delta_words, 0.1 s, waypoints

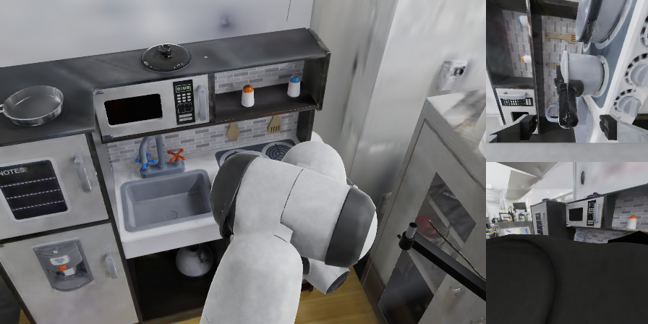R 55 905 782, -57 9 82, 9 99 -4, 76. Camera 991, 1 69 72, 100 -2 0

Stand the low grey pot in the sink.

R right 26 up 34 away 13 tipnear 14 cw 6 tipright 14 open 2
